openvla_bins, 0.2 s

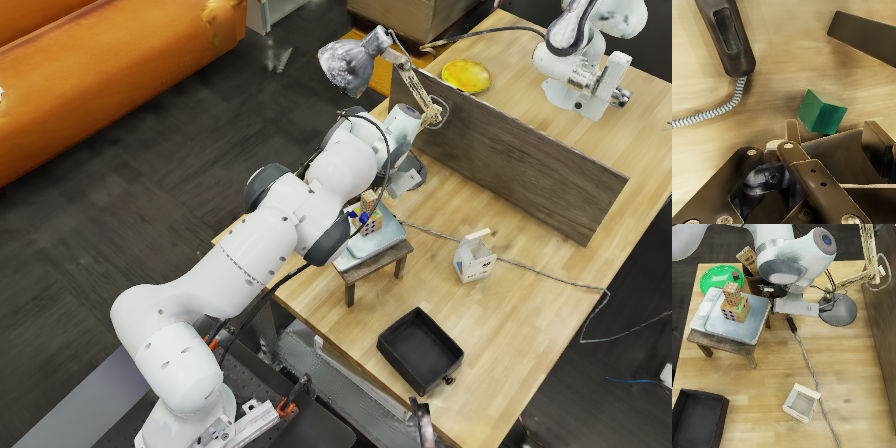R 55 -44 1584, -36 68 64, -57 38 -73, 48. Camera 1295, 0 -60 -80

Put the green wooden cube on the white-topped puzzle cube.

128 128 128 128 128 128 140
